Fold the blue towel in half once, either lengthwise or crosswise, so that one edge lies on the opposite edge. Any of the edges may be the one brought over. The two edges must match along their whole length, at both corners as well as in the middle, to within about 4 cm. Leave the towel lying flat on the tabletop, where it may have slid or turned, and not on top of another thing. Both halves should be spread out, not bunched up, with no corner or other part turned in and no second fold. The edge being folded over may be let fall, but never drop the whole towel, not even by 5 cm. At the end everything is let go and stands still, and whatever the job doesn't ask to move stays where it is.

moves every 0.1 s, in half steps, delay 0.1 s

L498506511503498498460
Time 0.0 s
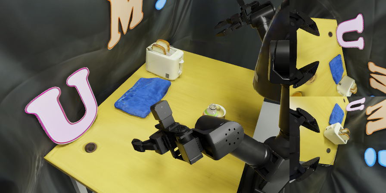C542 R605657572418557512514501599092e675652491 L499663383453559566580496560093e607649350

L494510520506498494460
L493512526506498494462
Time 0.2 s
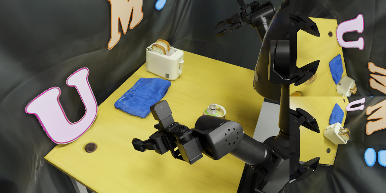C542 R605657572418557512514501599092e675652491 L499663384453558566579494561080e606649351

L492512524504498495478
L493512526506496494493e491498497
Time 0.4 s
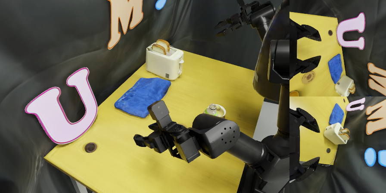C542 R605657572418557512514501599092e675652491 L498665386454558567579492561054e605649352

L491514527507496493500e491498497
L495514525505498492500
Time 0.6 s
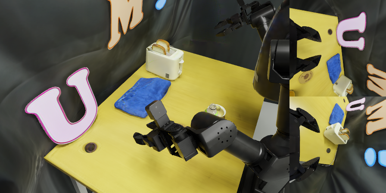C542 R605657572418557512514501599092e675652491 L497666389454557568577488562051e604649352

L495512522504498495500
L493510523505498497500
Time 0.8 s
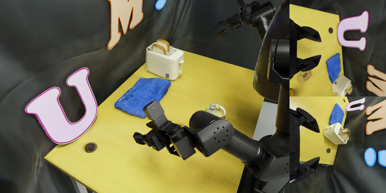C542 R605657572418557512514501599092e675652491 L497667391455558568576485563051e603649352

L492514524507498493500
L491514527507498493500e488500503
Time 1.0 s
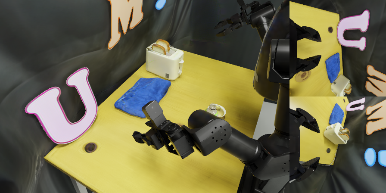C542 R605657572418557512514501599092e675652491 L496668393456557569576483563051e602650354

L491512527506496494500e489500502
L494512520504498495500
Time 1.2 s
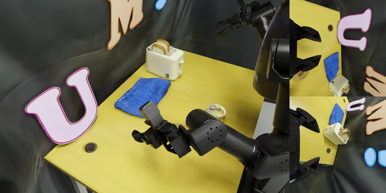C542 R605657572418557512514501599092e675652491 L495670396456556570574479563051e601650354

L493510523506498494500
L493512526506496494500
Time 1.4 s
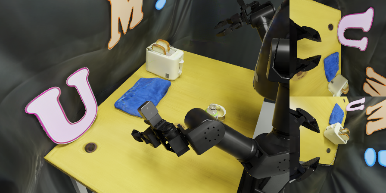C542 R605657572418557512514501599092e675652491 L495671398457556570573477564051e600650355

L492512529507498493500
L492514529507498493500e488500508
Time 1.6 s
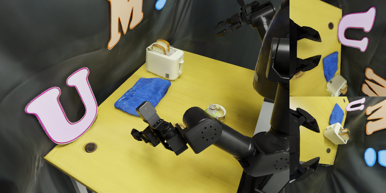C542 R605657572418557512514501599092e675652491 L494672400457556571572474564051e599651357

L493510523506496494500e491500501
L494512520504498495500
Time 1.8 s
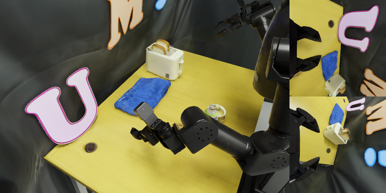C542 R605657572418557512514501599092e675652491 L494673403458555572571471564051e598651357

L492512524506498494500
L492512529506496494500
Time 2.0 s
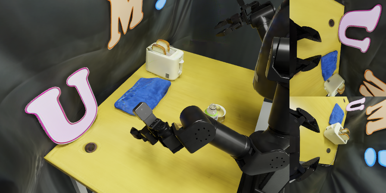C542 R605657572418557512514501599092e675652491 L493675405458555573569468564051e597651358

L492512529507496493500
L495510525506498494500
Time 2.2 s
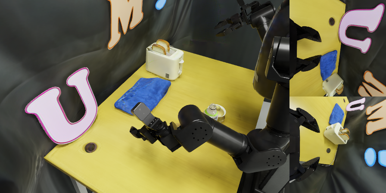C542 R605657572418557512514501599092e675652491 L492676408458554573568465565051e596651360

L493512523506498494500e491500504
L493512526506498494500e491500504
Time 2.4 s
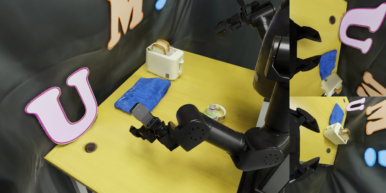C542 R605657572418557512514501599092e675652491 L492677410459553574566462564051e595651362

L492514522506498494500
L491512527506496494500
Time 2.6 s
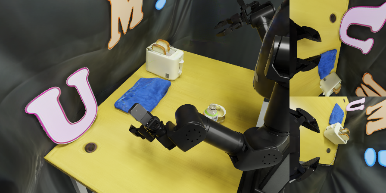C542 R605657572418557512514501599092e675652491 L492678412459553574565460564051e595651362

L495512525506496494500
L495510525506498494500
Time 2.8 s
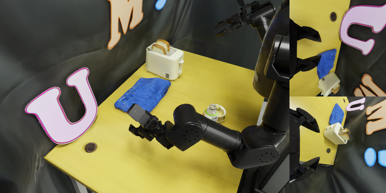C542 R605657572418557512514501599092e675652491 L491680415460552575563456564051e594652364

L492512524506498494500e489498505
L492512529507498493500e489498505
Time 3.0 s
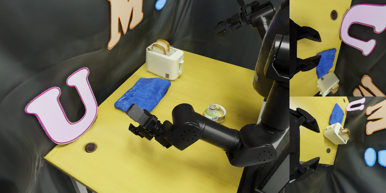C542 R605657572418557512514501599092e675652491 L490681417460551576562454564051e593652366

L492516524506496494500
L492512522504496495500
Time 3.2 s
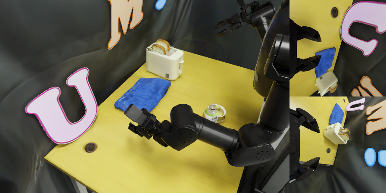C542 R605657572418557512514501599092e675652491 L489682420461551577560451563051e592652367

L495510525506498494500
L493510526506498494500e488498503
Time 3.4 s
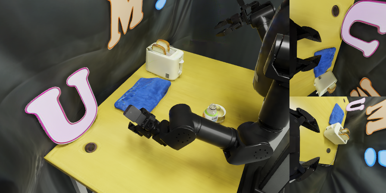C542 R605657572418557512514501599092e675652491 L489684422461550577558449563051e591652368

L492514529507498493500e489498502
L493516523506498494500
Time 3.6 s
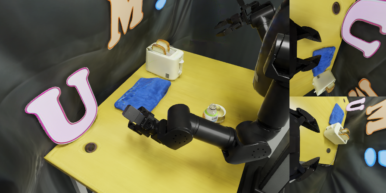C542 R605657572418557512514501599092e675652491 L488684424461549578557446562051e591652369

L491510520504496495500
L495508525506498494500
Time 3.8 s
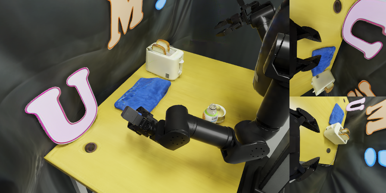C542 R605657572418557512514501599092e675652491 L487686427461549578554443562051e589652370

L493510526507498493500e489498505
L492514529507496493500e489498502
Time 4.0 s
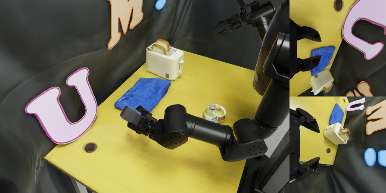C542 R605657572418557512514501599092e675652491 L487687429462547579553441561051e589652372

L491516523504496495500
L494512520504498495500
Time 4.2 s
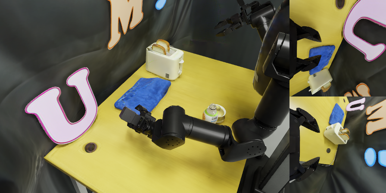C542 R605657572418557512514501599092e675652491 L486689432462547580550438560051e588652372

L495510525506498494500
L491512527506498494500
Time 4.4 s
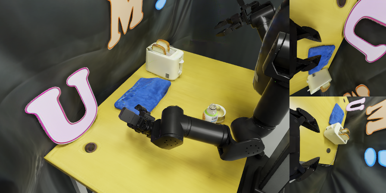C542 R605657572418557512514501599092e675652491 L486690434462546580549436560051e587652373

L492512529507496493500e487496499
L491512527507496493500e488496496
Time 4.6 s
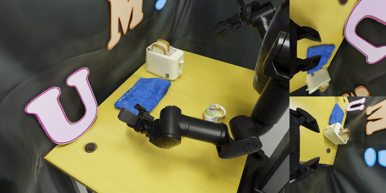C542 R605657572418557512514501599092e675652491 L485691435462546581547434559051e586651375

L494516516503498493500
L494514520504498495500
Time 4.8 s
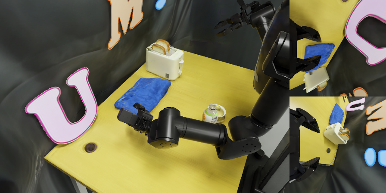C542 R605657572418557512514501599092e675652491 L484692439463544581544431558051e585651375

L491508527506498494500
L495512529506498494500e487496501
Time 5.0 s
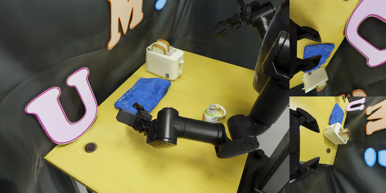C542 R605657572418557512514501599092e675652491 L484694441463544582542429557051e584651376

L492510529506496494500e488496496
L495516518503498493500
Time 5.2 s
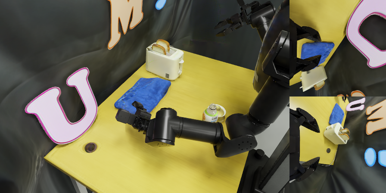C542 R605657572418557512514501599092e675652491 L483694444463542583540427555051e583650376

L496514517504498495500
L493506519505498497500
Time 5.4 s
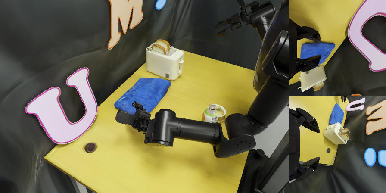C542 R605657572418557512514501599092e675652491 L483696445463542583538426555051e582650376

L496508519504498495500
L495506518504498495500e487496491
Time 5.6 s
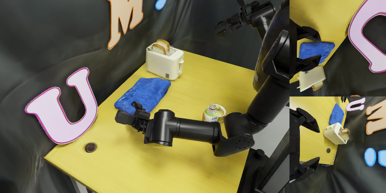C542 R605657572418557512514501599092e675652491 L482697447463542583536424554051e581650377

L494504516e489496486
L498512508501500497500
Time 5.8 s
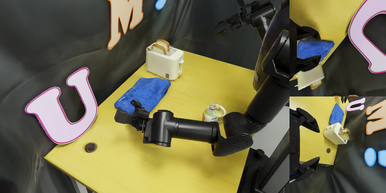C542 R605657572418557512514501599092e675652491 L481697449463540584535423553051e580650377

L499510510
L496504512503498498500
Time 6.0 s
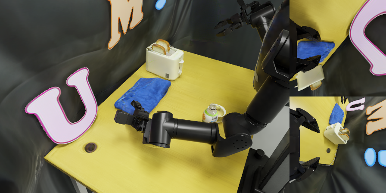C542 R605657572418557512514501599092e675652491 L481698450463541584534422553051e579649377

L496502512
L498502508e491496482
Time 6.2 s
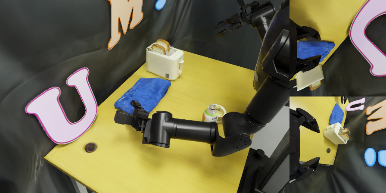C542 R605657572418557512514501599092e675652491 L481699451463540584533421552051e579649377

L495502508502500499500e489494479
L500512504500500496500
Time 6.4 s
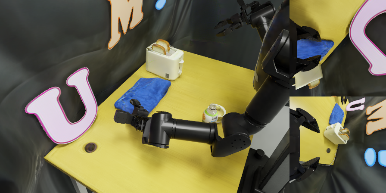C542 R605657572418557512514501599092e675652491 L480698452462539584533420551051e578649376

L502512506
L498502511
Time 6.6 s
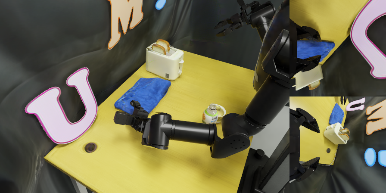C542 R605657572418557512514501599092e675652491 L481700452463540584531420551051e577648375

L497504509502498499500
L496504512503498498500e491496489
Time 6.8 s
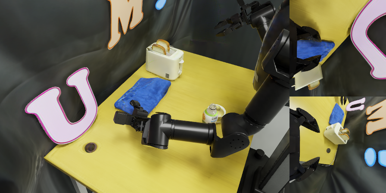C542 R605657572418557512514501599092e675652491 L480700453463539584531420551051e577648375

L496504512e489494486
L499512506499500498500
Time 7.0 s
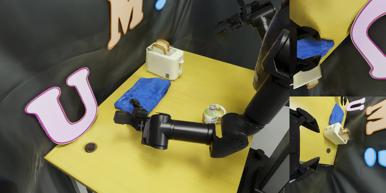C542 R605657572418557512514501599092e675652491 L480700455462538585530418550051e576648375

L502506506
L498500504
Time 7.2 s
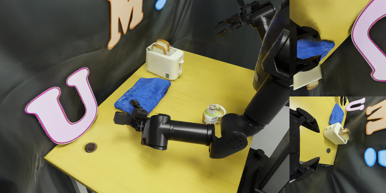C542 R605657572418557512514501599092e675652491 L480701455463539584529419550051e576648374

hold
hold
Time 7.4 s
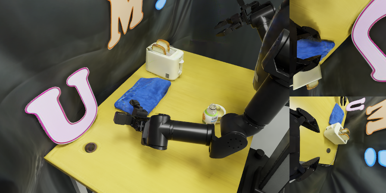C542 R605657572418557512514501599092e675652491 L480701455463538584529418550051e576648375

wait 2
L501506509
L503510512
L505514516501502497500
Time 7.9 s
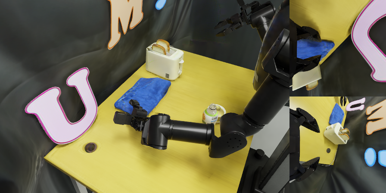C542 R605657572418557512514501599092e675652491 L480701455462538584529419550051e576648375

L504512514
L501510513
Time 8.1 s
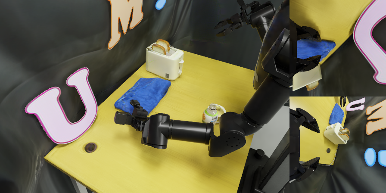C542 R605657572418557512514501599092e675652491 L480703457463539585529418550051e575647376

L502510511e494496490
L504508509e491496487
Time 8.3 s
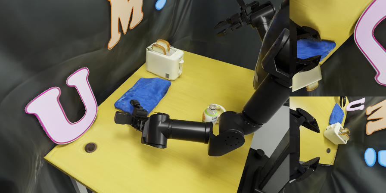C542 R605657572418557512514501599092e675652491 L480704458463539585529418550051e575647377

L504514502497502499486
L503512505500500500486
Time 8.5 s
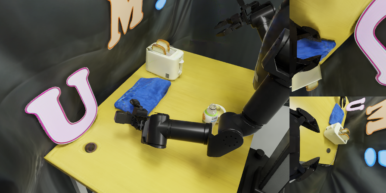C542 R605657572418557512514501599092e675652491 L480704459463538585529418549051e574647375

L502508506500500500489
L503508508500500500495
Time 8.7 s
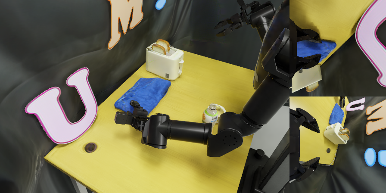C542 R605657572418557512514501599092e675652491 L481706460463538585528418550040e573647375

L503508508
L503508508e493496493
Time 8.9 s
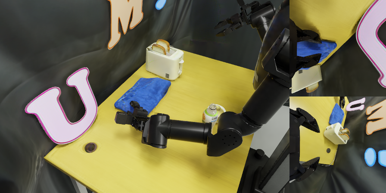C542 R605657572418557512514501599092e675652491 L481706460463538585528418550037e573647376

L503508508e492496491
L504512502
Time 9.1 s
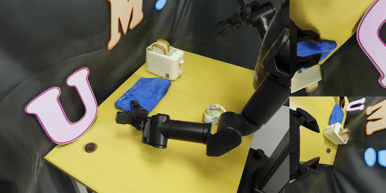C542 R605657572418557512514501599092e675652491 L481707461463538585528418549037e573646375

L502510503499500498489
L500508504500500500489
